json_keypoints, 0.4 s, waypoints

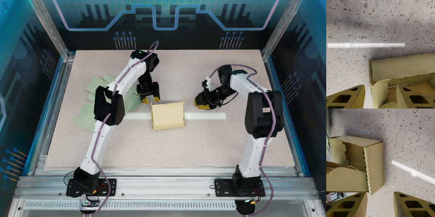R 350 -152 80, -8 69 -72, 7 -72 -69, 26. L 381 64 72, -25 -19 -95, 11 -98 16, 33. Camera -167 7 946, 50 0 -86, 0 -100 0
{"right": {"points": [359.3, -234.9, 166.4, 348.3, -135.6, 96.1, 351.6, -168.6, 64.0]}, "left": {"points": [411.6, 86.8, 185.7, 384.4, 38.1, 76.2, 378.5, 90.4, 67.4]}}

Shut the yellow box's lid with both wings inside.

{"right": {"points": [359.2, -234.9, 166.4, 348.2, -135.5, 96.2, 351.5, -168.7, 63.9]}, "left": {"points": [407.0, 89.3, 179.7, 373.2, 44.3, 70.2, 366.2, 97.9, 63.9]}}
